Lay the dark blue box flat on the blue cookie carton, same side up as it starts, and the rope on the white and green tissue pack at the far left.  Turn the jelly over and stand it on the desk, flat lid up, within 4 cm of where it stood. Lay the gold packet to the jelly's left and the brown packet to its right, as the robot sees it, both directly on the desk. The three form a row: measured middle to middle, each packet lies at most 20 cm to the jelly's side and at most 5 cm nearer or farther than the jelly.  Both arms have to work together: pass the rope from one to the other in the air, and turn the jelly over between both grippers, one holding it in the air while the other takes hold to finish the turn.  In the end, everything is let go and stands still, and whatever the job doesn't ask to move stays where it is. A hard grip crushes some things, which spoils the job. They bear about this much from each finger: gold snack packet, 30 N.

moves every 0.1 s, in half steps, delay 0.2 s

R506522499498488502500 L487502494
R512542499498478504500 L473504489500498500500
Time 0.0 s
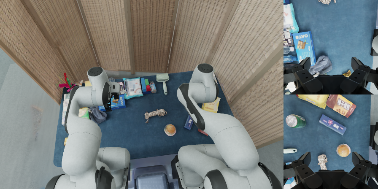C560 R570735376502600501505500400085e574650257 L445733371503600500507500400085e449650252

R520570498495464507500 L452508482500496500500
R527592497493456509500 L435512474500496502500
R529604497491452511500 L427516467500496502500
R529606497491450509500 L426518463500496502500
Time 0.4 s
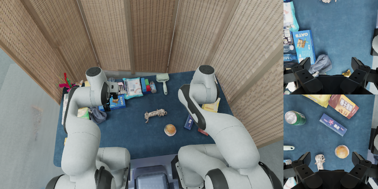C560 R572739375500600500516500401085e575650258 L442734371503600500509500400085e449650252

R528606499491448509500 L428516459502496502500
R528604501491448507500 L430514459502496502500
R528604501493448507500 L432514460
R530604500493448507500 L432514460504496502500
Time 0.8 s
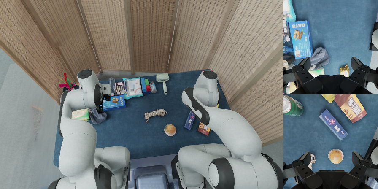C560 R576753374494600495540498408085e578647265 L431736368502600499512498401085e450651252

R531604498491446507500 L434516460
R531604498491446507500 L434516460504496502500
R531604498491446507500 L434516462
R532604500491448507500 L434516462504496502500
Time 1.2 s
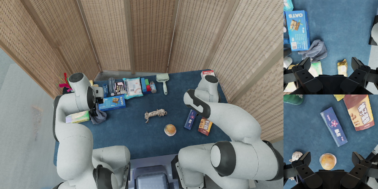C560 R579767374490599490562499422085e581644277 L421737364502600498515498401085e451651251

R530606500491450507500 L434516462
R528602501491454507500 L438516464504498502500
R520576504493468505500 L457512473
R513568508496476503500 L463512475502500502500
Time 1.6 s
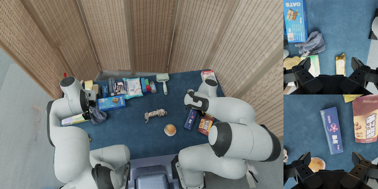C560 R584780373490598484581499441085e581642291 L411739360501600499519499402085e453652250

R509560509498482504500 L466512478502500502500
R507556509498486504500 L466512478
R507550507498488502500 L468514480
R507546507498492502500 L472514481502500502500
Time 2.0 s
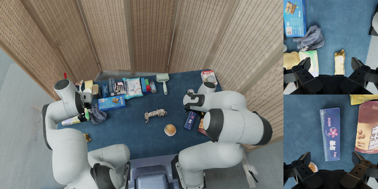C560 R586790372490598481588500452085e579643304 L405739357501600499520499402085e453652250

R505540507 L478514483
R505536507 L482512486
R503532506 L483512488
R503532504 L483512488
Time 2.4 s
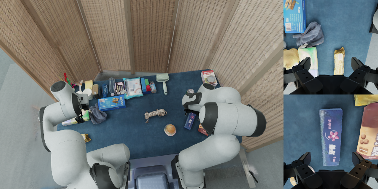C560 R586795372490597480590500456085e577644311 L402740355501600500522500402085e454652250

R502532504 L481512488
R502528504 L483512488
R502522504 L487512488
R501518506 L489512491
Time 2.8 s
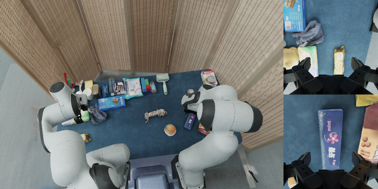C560 R586798372490597480590500456085e576645314 L400740355501600500522500402085e454652250

R499514506 L491512491
R499512506 L493512493
R500510504 L493512493
R500508502 L495510493
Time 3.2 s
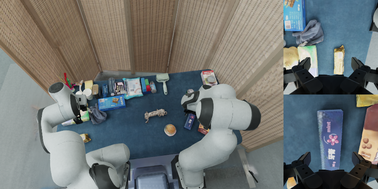C560 R587799373490597480590500456085e576646316 L400740354501600500522500402085e454652250

R500504502 L497508496
L498504498
hold
hold
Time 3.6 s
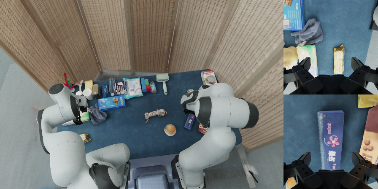C560 R587801373490597479590500456085e575646318 L399742354500600500521500402085e454652250

hold
hold
R500514500500502500478
R500530502500502500478
R502540500500500500479
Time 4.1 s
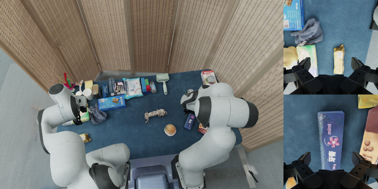C560 R587801373490597479590500456085e575646319 L399742353500600500520500402085e454652250

R504548498498500498495
R504542498
R506536501
R506524503
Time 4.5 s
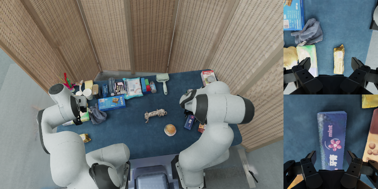C560 R586805373489597480589501455063e573648323 L399742353500600500520500402085e454652250

R506518503
R506510503
R506506503
R506502503
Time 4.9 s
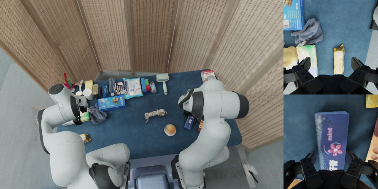C560 R586809373490597479590500455063e572650328 L399742353500600500520500402085e454652250

R506502503
R504502500500500500460
R504502500500500500460
R504502500500500500460
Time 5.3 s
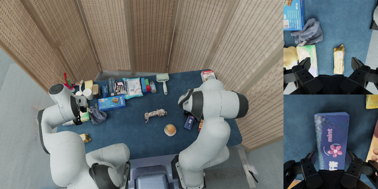C560 R586809373490597479589500455063e572650329 L399742353500600500520500402085e454652250

R504502500500500500460
R502502500500500500460
R502502500500500500460
hold
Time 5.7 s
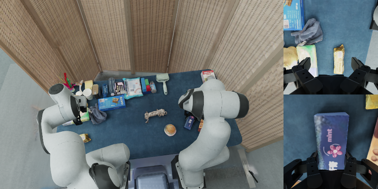C560 R586809374490597480589500455047e572650328 L399742353500600500520500402085e454652250

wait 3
R502480500
R502460500
R502442500
R502424498
R497430494
R493444491
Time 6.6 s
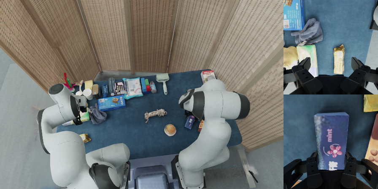C560 R587807374491597480590499456047e573650327 L399742354500600500520500402085e454652250

R492462485
R494476479
R495484477
R496486481
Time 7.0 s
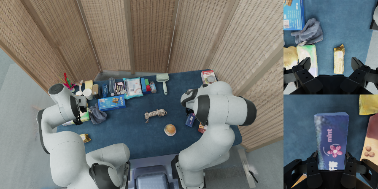C560 R587801376489598481590501456047e575647321 L399742354500600500520500402085e454652250

R493486489
R494490497
R496494502
hold
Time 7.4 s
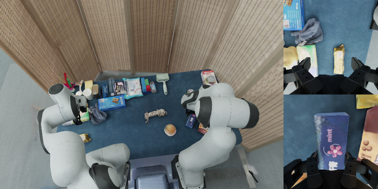C560 R587800373490597479589500455047e575646318 L399742354500600500520500402085e454652250

R504502502
R504504500
R504504500
R504504502
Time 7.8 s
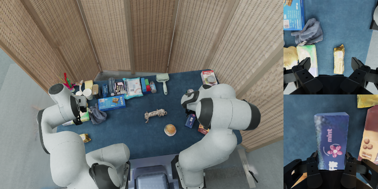C560 R586799373489597480589500455047e576646316 L399742354500600500520500402085e454652250

R502504502
R502504502
R502504502
R502504502
R502504502
R487488505
R473472509
R450454514
R431438522
R415438524504506502490
R406444525504510502490
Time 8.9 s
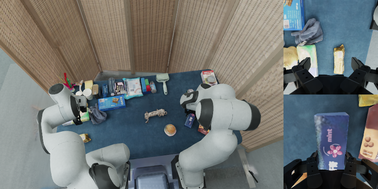C560 R584797374491597478589498455047e575645315 L399742354500600500520500402085e454652250

R403460522504512502490
R401474522502514502490
R399484522502516504490
R396488524501518506490
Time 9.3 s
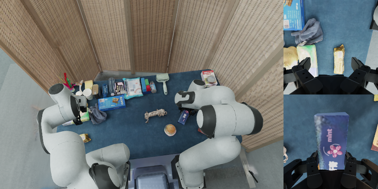C560 R571791377491597479588498452047e575644310 L399742354500600500520500402085e454652250

R396492526501520506490
R398496528502520504490
R398500530500520504490
R398504530500520504490
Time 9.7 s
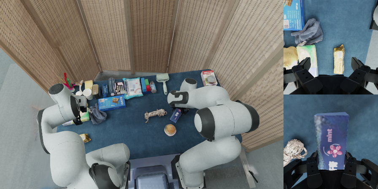C560 R557789380489598481584498445047e572644310 L399742354500600500520500402085e454652250

R397506532500520504490
R397508534502522504490
R397508534502522504490
R397508536502522504490
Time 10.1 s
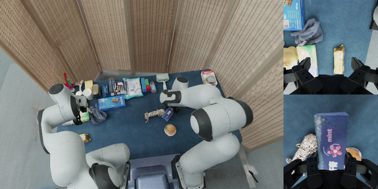C560 R543788383488597481578498438047e568645312 L399742354500600500520500402085e454652250

R397506536502520504490
R395506538503520504490
R395508538503520504490
R393508535503522504490
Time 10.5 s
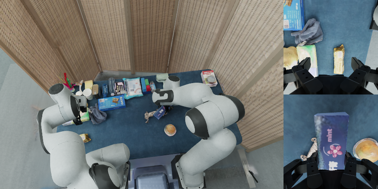C560 R530788386486597482573498431047e563646315 L399742354500600500520500402085e454652250

R393508535502522504490
R393508535502522504490
R393506535502522504490
R391506535501522506490
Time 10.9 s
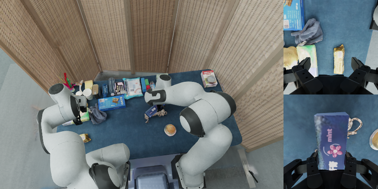C560 R516788389485598484566498425047e558648319 L399742354500600500520500402085e454652250

R391506535503520506490
R391506535503520506490
R391506535501522506490
R389506535501522506490
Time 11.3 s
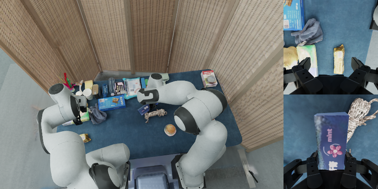C560 R502788393485598486559497419047e553651323 L399742354500600500520500402085e454652250

R389506535501522506490
R387506533501520506490
R389506533501520506490
R389506533501520506490
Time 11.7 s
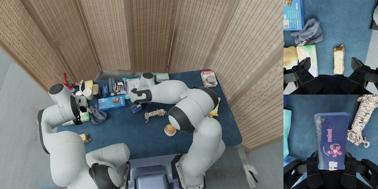C560 R489789397483598488551498414047e547654326 L399742354500600500520500402085e454652250

R389506533501520506490
R389504533501520506490
R391504533502520504490
R391504533502520504490
